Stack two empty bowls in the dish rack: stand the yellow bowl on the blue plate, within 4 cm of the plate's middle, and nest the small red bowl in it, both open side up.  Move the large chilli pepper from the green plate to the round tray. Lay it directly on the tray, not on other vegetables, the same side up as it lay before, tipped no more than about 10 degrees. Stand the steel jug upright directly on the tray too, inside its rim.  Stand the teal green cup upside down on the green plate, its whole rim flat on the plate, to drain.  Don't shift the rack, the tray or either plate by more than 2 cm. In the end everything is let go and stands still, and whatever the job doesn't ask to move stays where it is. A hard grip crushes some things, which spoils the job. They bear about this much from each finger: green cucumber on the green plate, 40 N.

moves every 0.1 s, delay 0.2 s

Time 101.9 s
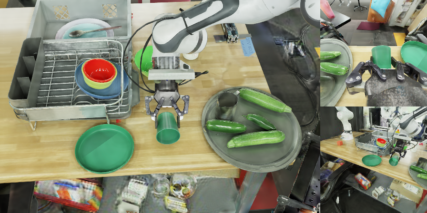C549 R500721412500567426400499498066e592609418

R506488495
R504492497
R502497498
hold
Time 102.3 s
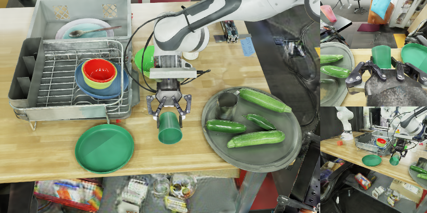C549 R501717411501566425400500499066e592607417

R499503499
R498503500
R497502501
R497502502
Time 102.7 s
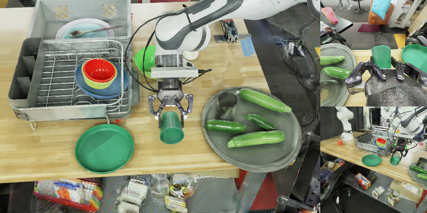C549 R502717410501566425400501499066e593606417

R497502502
R497502502
R497502502
R497502502
R497502502
R497502501
R497502501
R497502501
R498502500
R498502500
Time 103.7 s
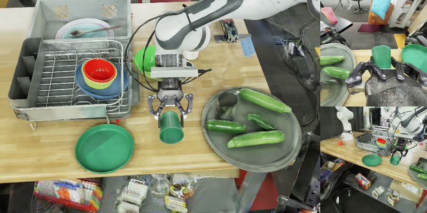C549 R502717411501566425400501499066e593606417

R499501499
hold
hold
hold
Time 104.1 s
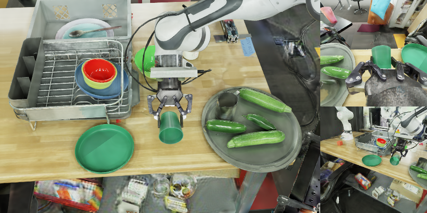C549 R501718411501566425400501500066e593607418

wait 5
R499490500505500500490
R497479500511500501490
R492471498519500500490
R490466496525500499490
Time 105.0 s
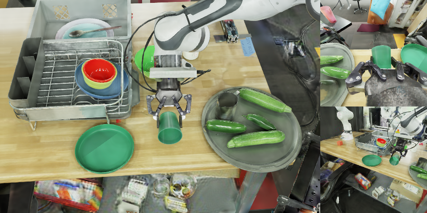C549 R499717411499567426400499500066e592605416

R489468493529499498490
R489474492531499497490
R488482494531499497490
R487488497531500497490
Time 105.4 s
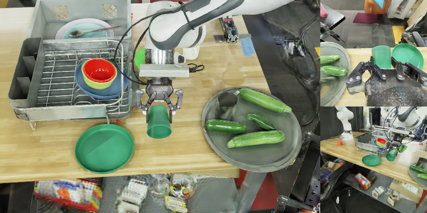C549 R490708409497582443400497501066e591595408

R486493499531500498490
R484495500531501498490
R482497500531501499490
R480498500530501499490
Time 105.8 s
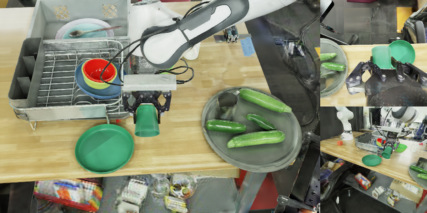C549 R480705406499596473400499500066e585588395

R479500501530501499490
R477501502530501499490
R474502503530501500490
R471504503529501500490
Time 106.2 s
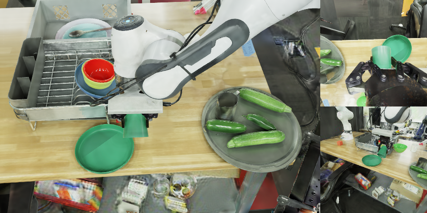C549 R473706404500600498400500500066e580588385

R468509503529501501490
R467514503529500501490
R468518504529501500490
R468520505529501499490
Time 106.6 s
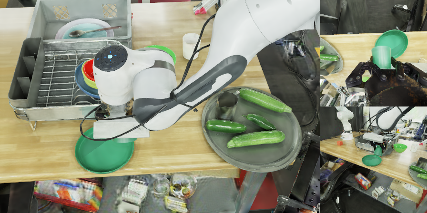C549 R464706402499596526400498501066e573591374

R469522506530501499490
R469524507530501499490
R473528507531501500490
R476530508530501500490
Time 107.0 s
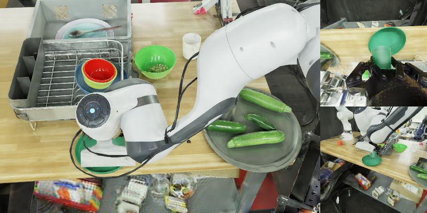C549 R456712401500584554400499501066e564605361

R482524509523501500490
R486522510516500500490
R490518513511500500490
R494514515509501500490
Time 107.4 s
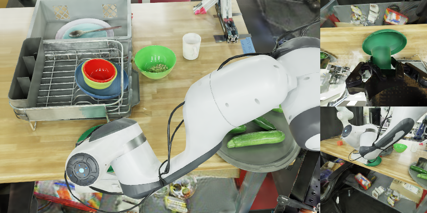C549 R451721399500572570400499501066e560618354

R497512514508501499490
R498511511506501499490
R499511508505500499490
R500511508504500499490
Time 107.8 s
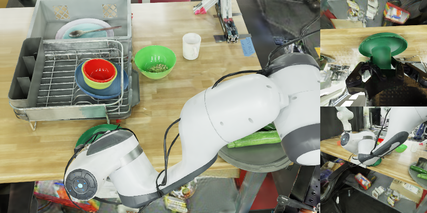C549 R450724401500569573400498501066e558624353

R501508508504500499490
R502508509504500498490
R502508509503500498490
R502506509503500498490
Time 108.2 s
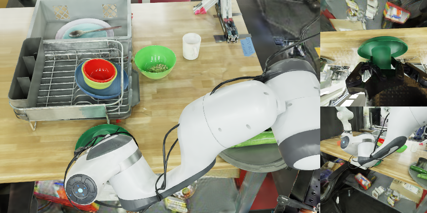C549 R449726401499568573400498501066e558627353

R503505509503500498490
R503503509503500498490
R503502509503500498490
R503502509503500498490
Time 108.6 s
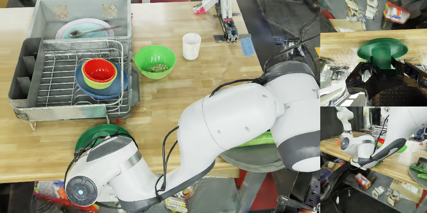C549 R449727401499568573400498501066e558629353

R503502508503500498490
R503502507
R502502505
R501502503
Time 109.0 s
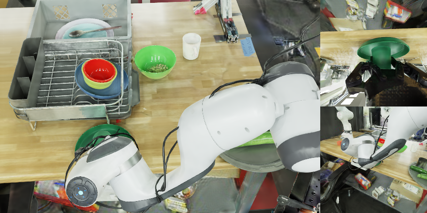C549 R450728402500567575400499501066e558629353

R501502502
R501502501
R501502501
R501502501
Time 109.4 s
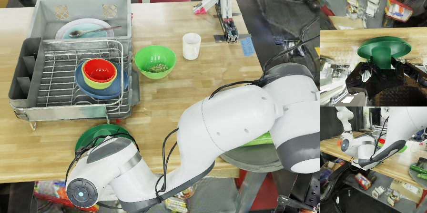C549 R450728403500566575400499501066e558630353

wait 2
R500502499
R500502499
R500501499499500500523
R500500499499500500523
R500500499499500500523
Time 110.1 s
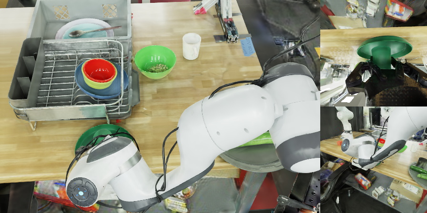C549 R450728403500566575400499501069e558630353

R500499499499500500516
R499493493499500500506
R499488488
R499479479
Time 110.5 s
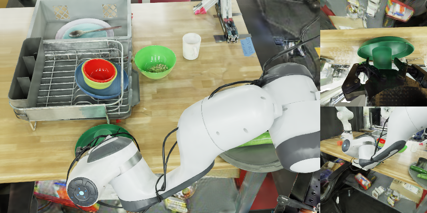C549 R450728404501566575400500501088e558630353

R501470472
R503459466
R505451464
R507446464
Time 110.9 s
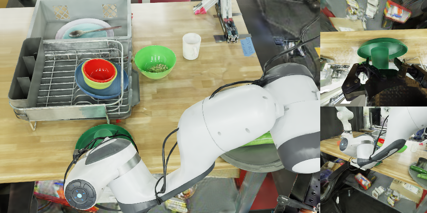C549 R448723397499566575400498500088e558627351

R510444466
R513459476
R514474486
R515488494
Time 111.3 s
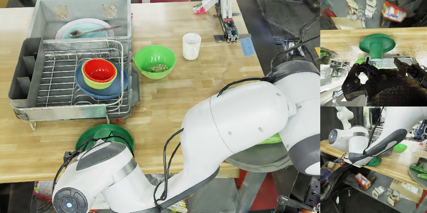C549 R446709388498565576400498500088e559622348

R514495497
R513497498
R511495497
R510494497
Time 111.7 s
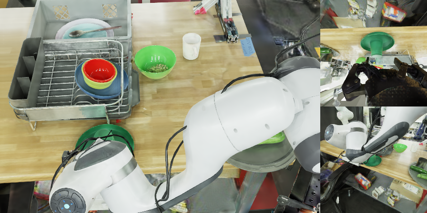C549 R448709388499566575400499500088e560619347

R508494497
R506496498
R503499500
hold
